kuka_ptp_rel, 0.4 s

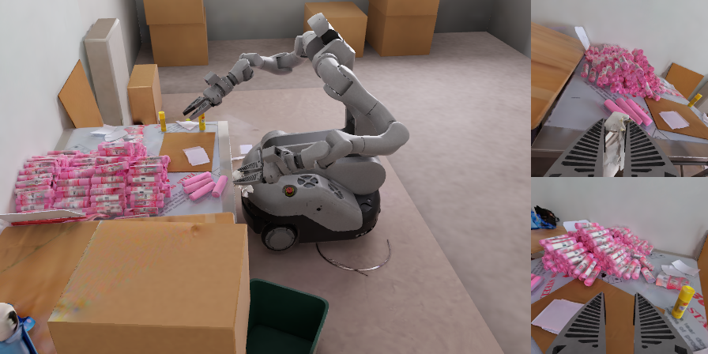R joints -42 -54 -13 -140 77 -47 -30, 561 -67 132, 78 45 -43, 49 -87 -1, 49. L joints 104 23 -64 -135 -67 49 -28, 375 422 110, 87 -28 -41, -14 -92 36, 33. Base. Camera 430 1846 1084, -9 -82 -56, -99 11 0

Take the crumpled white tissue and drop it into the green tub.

R: PTP_REL {A1 7.67, A2 6.04, A3 -5.94, A4 3.86, A5 1.62, A6 -4.22, A7 -8.07}
L: PTP_REL {A1 1.33, A2 -0.33, A3 -1.30, A4 4.47, A5 5.25, A6 -4.17, A7 -3.54}
L: GRIP(0.0)
